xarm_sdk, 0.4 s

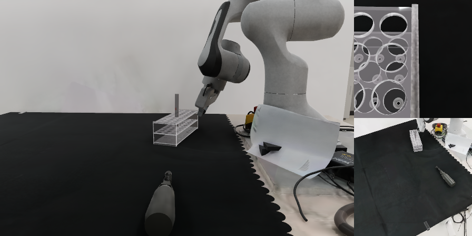R 223 -283 69, 34 -11 -93, -29 -96 1, 31. Camera 255 797 272, 6 -98 -21, -100 -6 0
arm.set_servo_cartesian([222.8, -282.5, 69.5, 179.6, -21.2, -16.6])
arm.set_gripper_position(339)

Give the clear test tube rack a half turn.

arm.set_servo_cartesian([233.8, -287.8, 54.1, 179.7, -21.7, -17.5])
arm.set_gripper_position(356)
